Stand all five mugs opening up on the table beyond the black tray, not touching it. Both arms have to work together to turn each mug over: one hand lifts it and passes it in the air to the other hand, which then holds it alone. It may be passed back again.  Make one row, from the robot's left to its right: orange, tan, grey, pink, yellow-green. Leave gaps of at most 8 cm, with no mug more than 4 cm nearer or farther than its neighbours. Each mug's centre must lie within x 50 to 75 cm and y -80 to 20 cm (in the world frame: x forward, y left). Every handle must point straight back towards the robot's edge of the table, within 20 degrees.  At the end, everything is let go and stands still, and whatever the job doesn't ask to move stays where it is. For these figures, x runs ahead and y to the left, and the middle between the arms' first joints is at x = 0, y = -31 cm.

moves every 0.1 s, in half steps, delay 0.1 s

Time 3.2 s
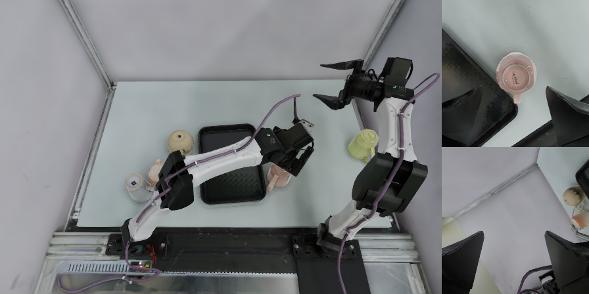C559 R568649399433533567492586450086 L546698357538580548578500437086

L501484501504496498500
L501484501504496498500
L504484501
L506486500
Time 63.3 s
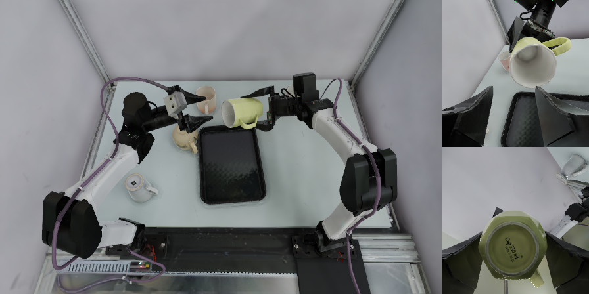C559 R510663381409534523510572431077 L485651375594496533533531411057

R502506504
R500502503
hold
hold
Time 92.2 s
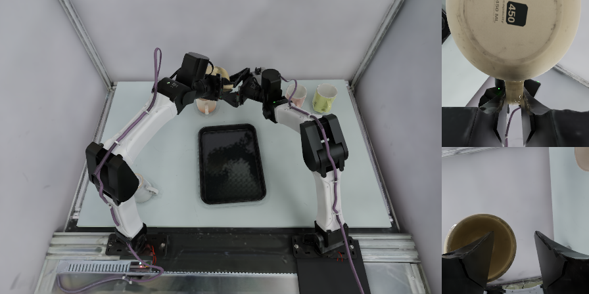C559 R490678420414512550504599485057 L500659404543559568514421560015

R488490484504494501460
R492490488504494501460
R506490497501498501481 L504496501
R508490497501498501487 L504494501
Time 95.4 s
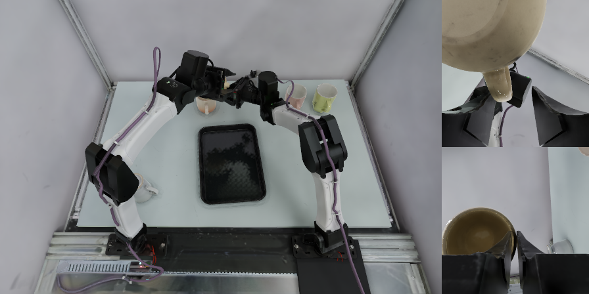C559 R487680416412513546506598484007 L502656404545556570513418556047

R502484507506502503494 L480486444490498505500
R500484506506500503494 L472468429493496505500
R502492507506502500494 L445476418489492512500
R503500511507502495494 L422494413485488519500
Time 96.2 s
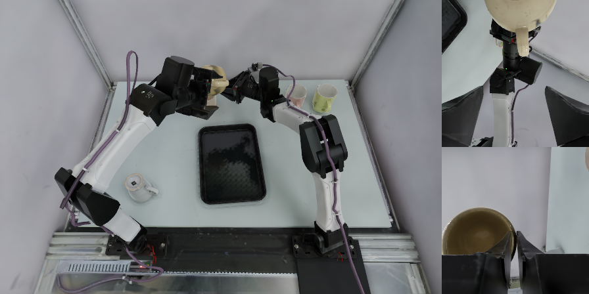C559 R489676421415510552513599502007 L485650384533564569518423562085

R579600595542532417494 L309646419455474562500
R590612597542532409494 L311650414452476562500
R597620590537530399494 L320652407448480561500
R599626584531526394494 L322654404445482558500
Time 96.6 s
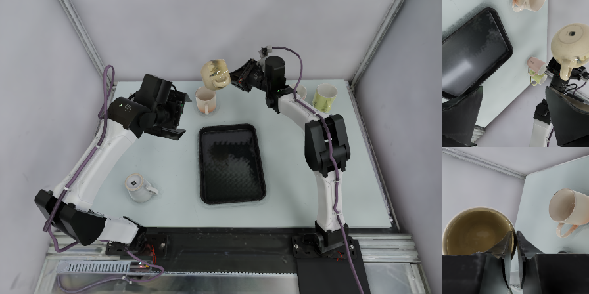C559 R500676434430517570548583527007 L459666374507579560525440576085

R595630574525522388494 L329654397442484555500
R590628568521520387494 L334652388439486553500
R574630556517516383494 L345644379436488550500
R562632548512514382494 L353636373433490545500
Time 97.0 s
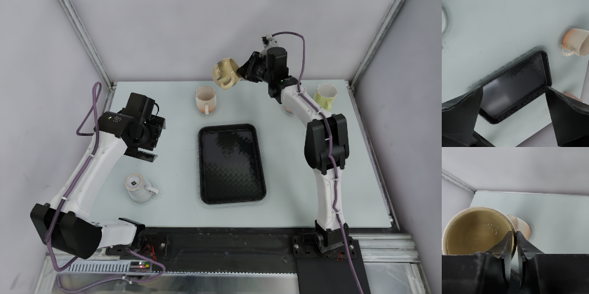C559 R511680445448528581580549534007 L439684364486589543527461588085

R540638539508510381494 L376616378437494537500
R516644528504506382494 L396600382441496530500
R495644512499502394494 L428568403453500522500
R485640502494500405494 L449548422463502518500
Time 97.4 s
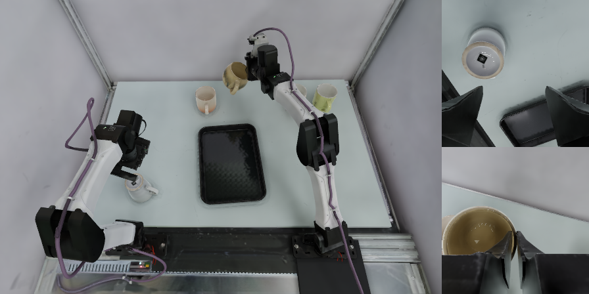C559 R517689453473538588594493532007 L421700350470593519526488596085

R493620496489500428494 L467530441472502513500
R504596498490502448494 L476522449475500510500
R516574501490504467494 L479520454476500508500
R516560501490504478494 L479518454478498507500
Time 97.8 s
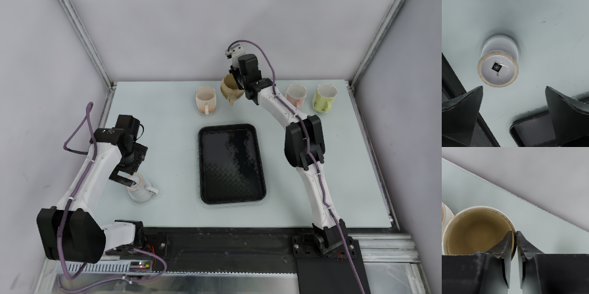C559 R513697452481544588588468535007 L420701348468593517528492596085

R514558502491504483494 L481518456478498507500
R510564498489504488494 L481518456478498507500
R508572497487504488494 L485518460481498507500
R508574497487504491494 L491514468485500505500
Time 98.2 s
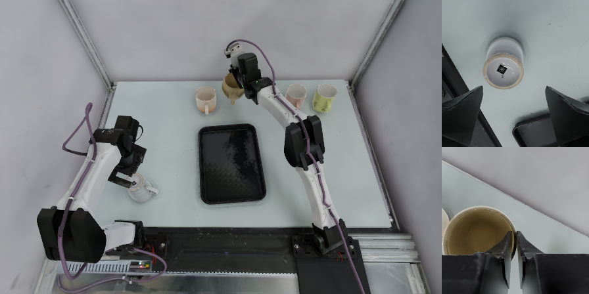C559 R514696452483543589588465534007 L418703345466593513527497596085

R508570497487502491494 L495508479490500502500
R507558495488502492494 L497504492
R503536494491500495494
R503512494
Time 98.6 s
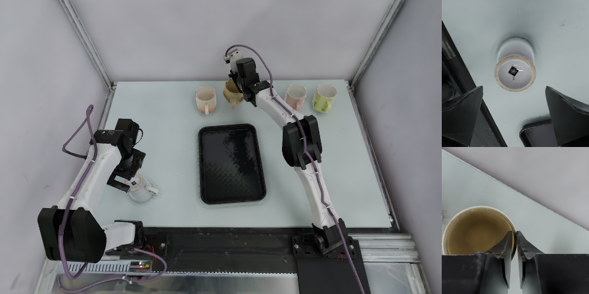C559 R515705452486549586586464535007 L417703343465593509527501596085

R500494497
R500490500
R499490499
R500490500
R499492499
R499492499
R499492499
R500492500
R500492500
R500492500
R499492499
R499492499
R499494499
R500492500
R500494500
R500496500 L501504501
R499500499501496501494 L501510501
R497510497500488503494 L500530503
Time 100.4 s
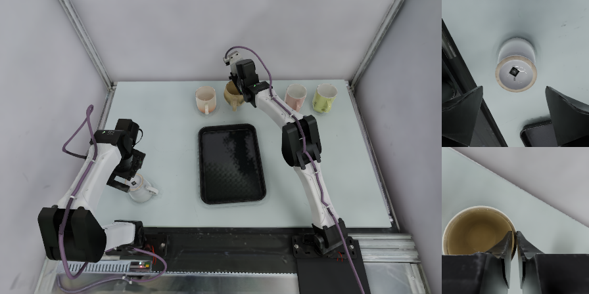C559 R515706452486549586586463535007 L417704342465593508527502596085

R496520496500482506494 L498548509500498500500
R493516496502478507494 L496566513
R493502502508478510494 L495576520506496500500
R492480509512484511494 L496570523511498499500
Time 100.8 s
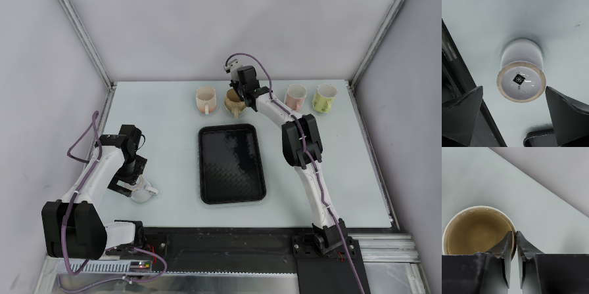C559 R516715449481553582584466542007 L417714340464593503526507596085

R490484508512488508494 L497562524511498499500
R489490509509492505494 L499544528514498499500
R490496505507492504494 L499536526511500499500
R492500503504494504494 L500522524511500499500
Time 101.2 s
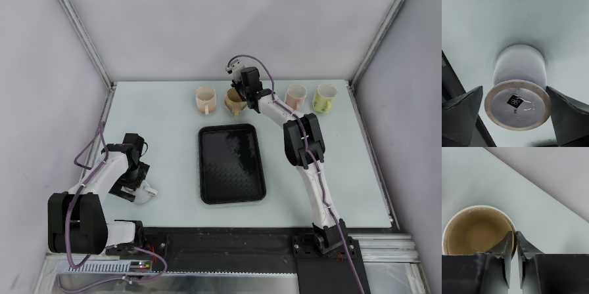C559 R516714450477551583583466544007 L416723341464593504526506596086

R493504502504494504494 L500512521508500500500
R494506500503496503494 L500504518508500500500
R496508499 L499502516507500501500
R496508499 L501500511
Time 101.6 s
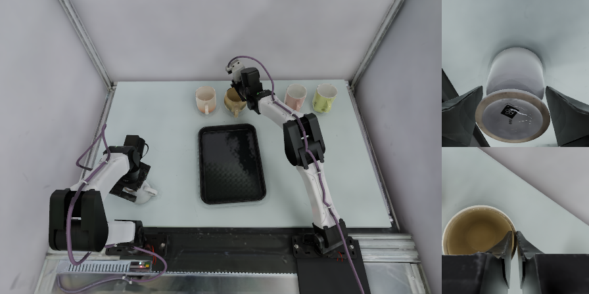C559 R515714451476548584583466543007 L416725342465593506526504597086

R497508497 L501498511
R497508497 L501498511
R497508497 L501498511
R497508497 L499498510
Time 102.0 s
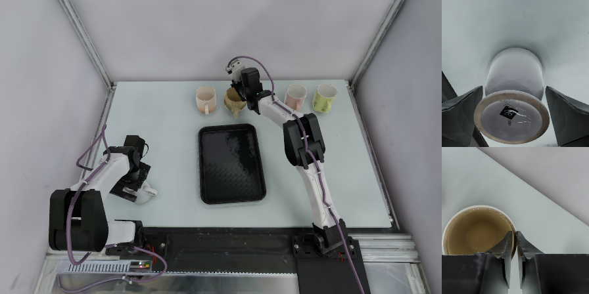C559 R515714451476548584583466543007 L416725342465593506526503597086

R497508497 L499498507
R498508496497496500524 L499498504503498500460
R500508497497498500524 L499498501500498500460
R501510496497498500522 L499498501500500500460
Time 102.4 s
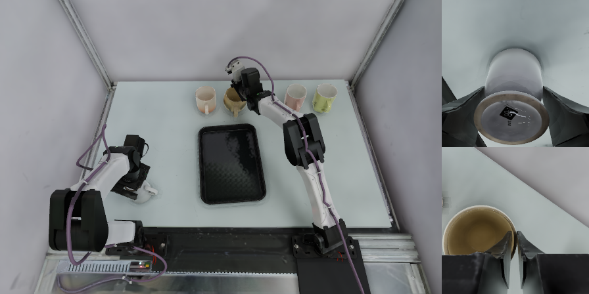C559 R514713452474546585583466544028 L416725343465593507526502597075

R505518494494500497500 L499498501500500500460
R507528493491500495500 L499498501500500500460
R510532492491502495500
R507532493490502496500
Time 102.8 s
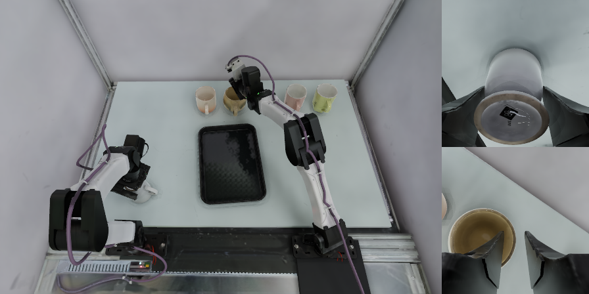C559 R514711452473544586583466544030 L416725343465593507526502597076

R507526493490502496500 L500494503
R504520493493502496500 L499488504503500500490
R500500494494500497500 L499472507
R497480497 L499454510
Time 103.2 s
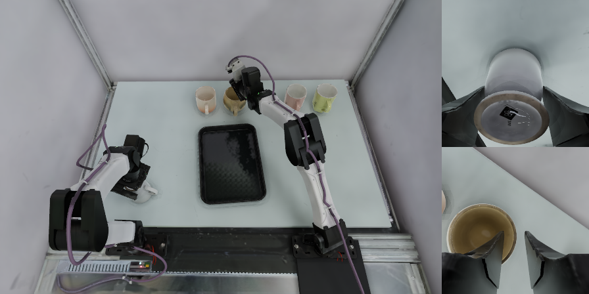C559 R514713451474547584583466545030 L416725343465593507526502597076

R490454496496500502500 L504430525510500498490
R484424497499502504500 L511414539515498495490
R474402487496502523520 L533414565525498485490
R469396475489504542520 L553420588531498474490
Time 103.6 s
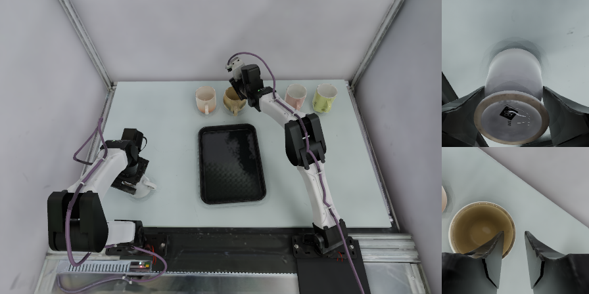C559 R514708450474549583583468545035 L416716348465593511525498597076

R462396450474508574515 L585428617542500460490
R450386430463508598500 L611434643547504448490
R447376409447512619500 L630430660552506439490
R450382391432512630500 L642418674557508433490
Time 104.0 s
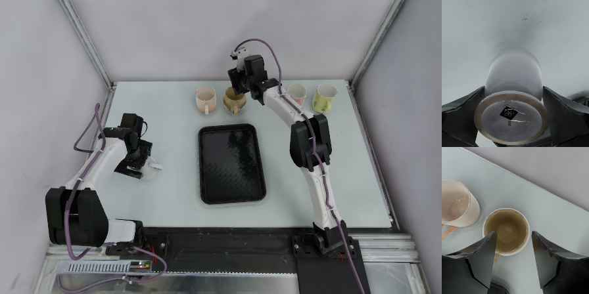C559 R509694442459548578590506543049 L427709363480595526523479595076

R455392373415510633500 L651396676560512430490
R455400362402506633500 L658380674563516427490
R460398353391502627500 L664364664563520425490
R467388349383500624500 L669352653563524425490
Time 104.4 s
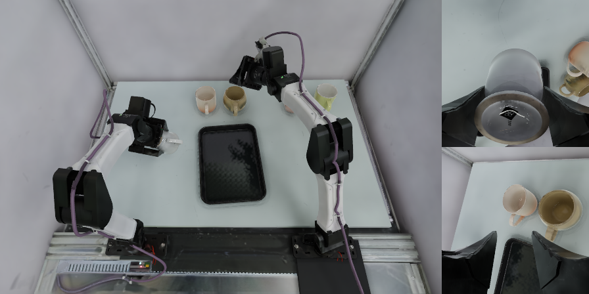C559 R505676425437543564569569522049 L444701385506589545517455588076

R478382348378496614500 L674338635560530422490
R489378348375492606500 L676326624561534420490
R495392369386490588500 L677316605560540419490
R501412385395486572500 L674308587557544419490
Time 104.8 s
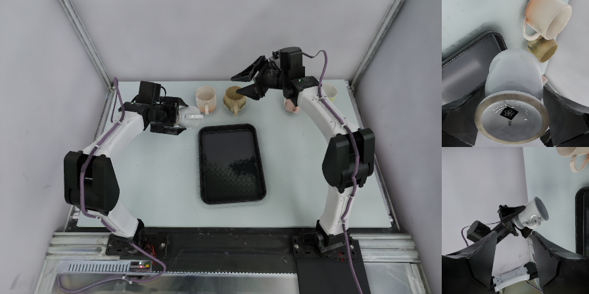C559 R505658404417533545524594475049 L464689402535574558509436577076

R500442422420488549500 L656314563551546428490
R499470448439488534500 L640320542549544434490
R497492473461492519500 L604344521543538447490
R495504485474494511500 L578364509537530458490
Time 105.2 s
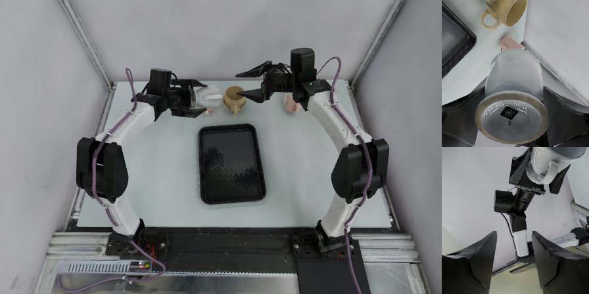C559 R506649395409527533507586449049 L482677411559555559501426568076

R495506493483496507500 L555386501531524469490
R496504496489496503500 L544396499530520476490
R496504496493496502500 L538404497529518477490
R497504497493496502500 L535408497529516480490
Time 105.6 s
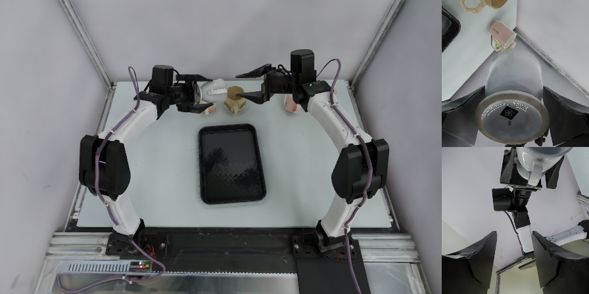C559 R506649394409526531506584445049 L484674411564551558499425566076

R497504497494496500500 L535410497527516482490
R497504500 L532412497527516482490
R499506501 L530416497526514483490
R499504504 L523430499523512486490
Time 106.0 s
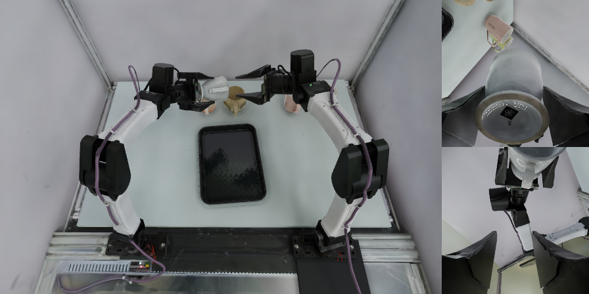C559 R506649393408527529506582443049 L487669411568545558498422563076

R497502506 L511452499517506491490
R497500506 L504470501511502494490
R497500506 L500482500507500498490
R497504506 L497490500
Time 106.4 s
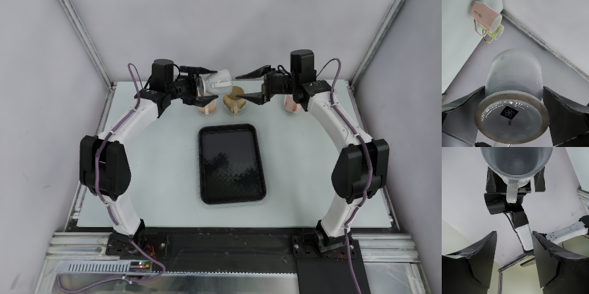C559 R506648393408527529506582443049 L489663412572538558496418558076

R497506506 L497494497
R499506504 L497496497
L497496497
L497496497
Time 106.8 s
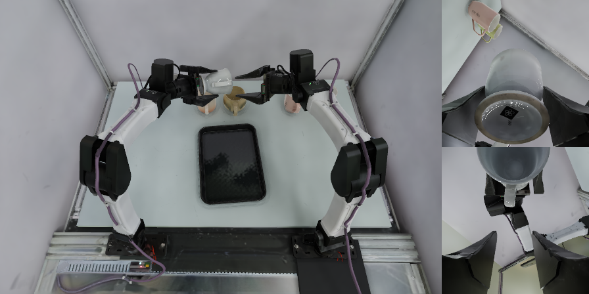C559 R505650394408527529506582443049 L489663412572538558496418557076

L497496497
L496496499
hold
hold
L499504501
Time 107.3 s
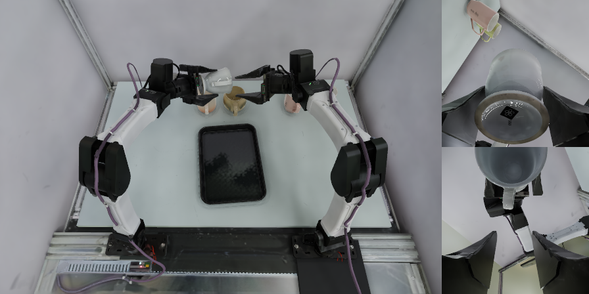C559 R505649394408527529506582443049 L489662411572537559496418557076

L499508501
L499506501
L499506501
L499506501
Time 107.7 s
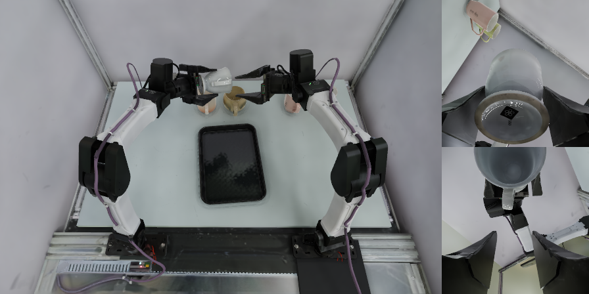C559 R505649394408527529506582443049 L489662411572537559496418556076

L500506500
R499496501 L500506500
R496492504496500496500 L500506500
R492488509491498492500 L500506500
R482494514487498488500 L500506500
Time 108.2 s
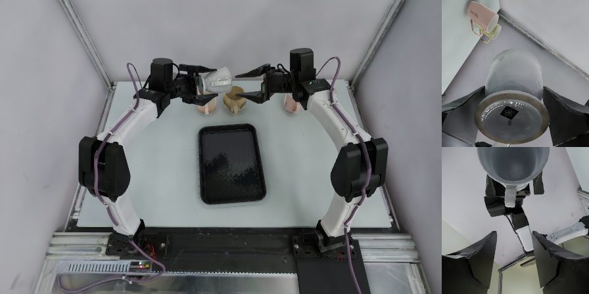C559 R505646395408527529507583444049 L489662411571537559496418556075

R474512517482496484500 L500504500
R460540515479498484500
R448554515479498487500
R446560516482500490500
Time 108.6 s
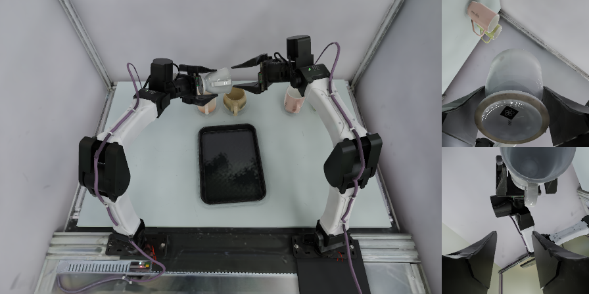C559 R502643397409531527511581443049 L489662411571538559496418557075

R447554523488502492500
R459542525491504495500
R464532525494506497500
R476522521496506499500
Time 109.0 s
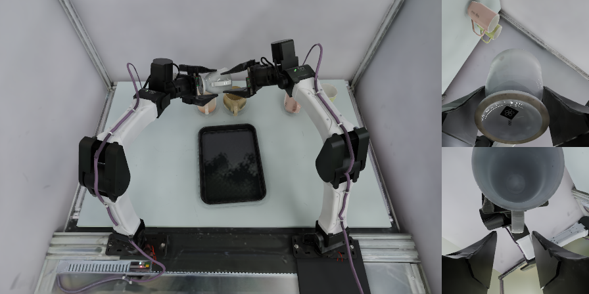C559 R495651399409536523515578439049 L489662411571538559496418557075

R481514518
R487508515
R489506512
R491506510
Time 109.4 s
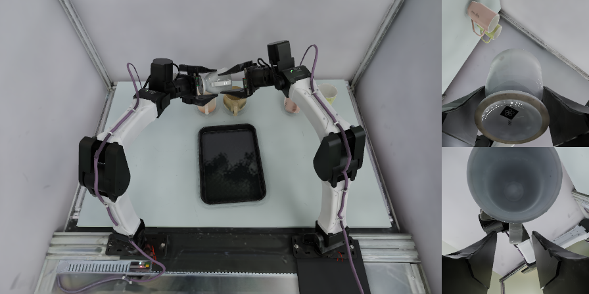C559 R493652400410536524515577438049 L489662411571538559496418557075

R491506510
R489506509
R490506508
R495506506
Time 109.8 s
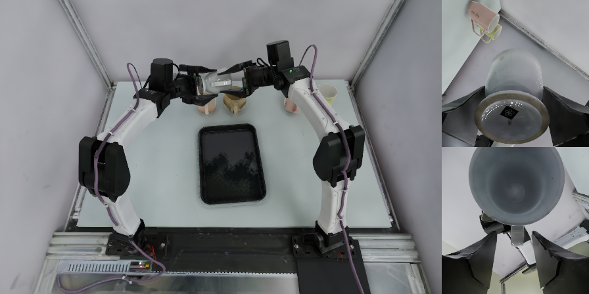C559 R492653401410536524514577438049 L489662411571538559496418557075

R499502504
R501500501500500500460
R501502501500500500460
R501500501500500500461
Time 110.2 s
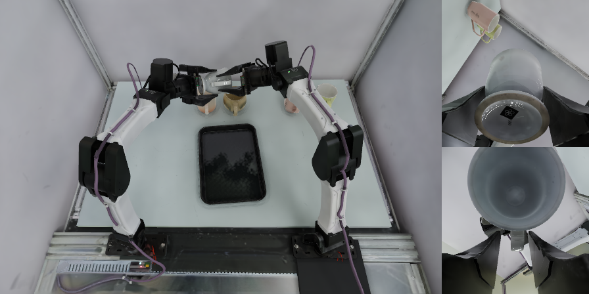C559 R491653401410537524514576437013 L488662412571537560496418557075

R501498501501500501487 L501504499
R501498501500500500488 L503504497
R501498501500500500488 L503504497
L501504499
L501504499
L501504499
L503504497
L503504497
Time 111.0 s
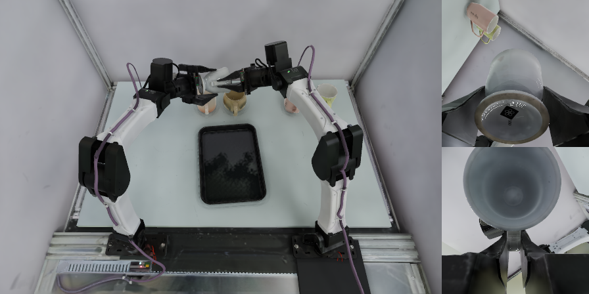C559 R491653401410537524514576437013 L488662412571537560496418557075

L503504497
L503504497
L503504497
L503504497
L503504497
L503504497
L503504497
L503502497
L501504499
L501504499
L501502499
L503502497
hold
L501502499
hold
L501502499
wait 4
L501502499500502500514
L501502499500502500511
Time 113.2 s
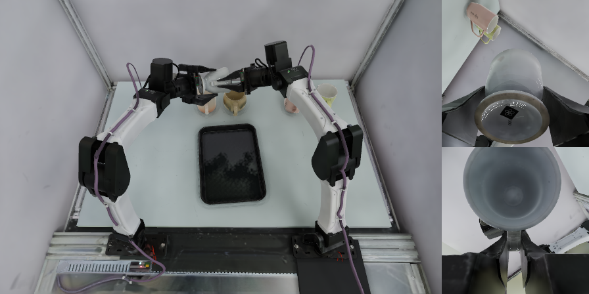C559 R491653401410537524514576437013 L488662412571537560496418557075

L501502499500502500511
L495504509497494500500
R500494497 L489506515494488500500
R500494497 L488506516494488500500
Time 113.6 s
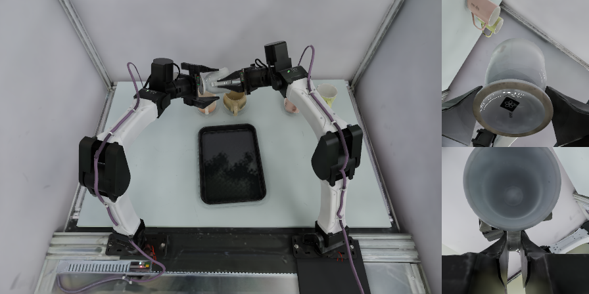C559 R491654402411538525514576436013 L490662409575536556499417555085

R500494497 L488506516496488502500
R498494496 L485504514496488502500
R498494496 L483504509497490500500
R498494496 L469498499497494500500
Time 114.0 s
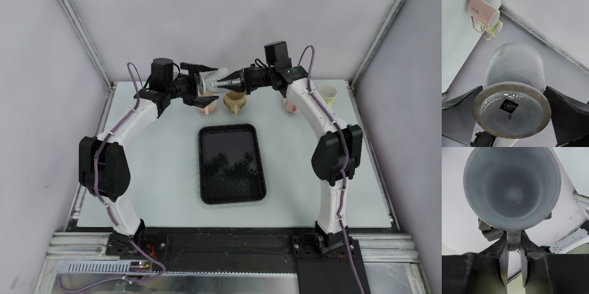C559 R491654402411538525514576436013 L489662411573537558498417556085

R500494497 L454496491
R500494497 L432492479
R500494497 L416488468
R504498498506500500490 L418484456
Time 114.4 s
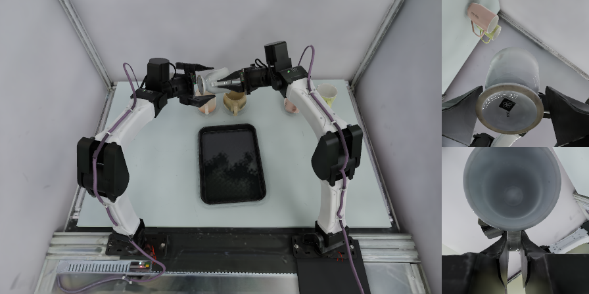C559 R491654402411538525514576436013 L483662411571537560495418557085

R510502501508500497490 L432482453
R530520511522504485490 L458492457497508500500
R550538516534508474490 L473500465497508500500
R584570530548514452490 L483506471497506500500
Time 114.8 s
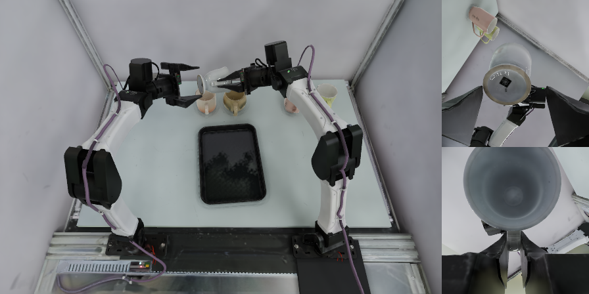C559 R492655402411538526517580442013 L474658408570536561495417556086

R610596540560520433490 L489508474497506500500
R626608546568518416490 L492508476497504500500
R631612543572512406490 L490504478
R628616543568504394490 L490504481
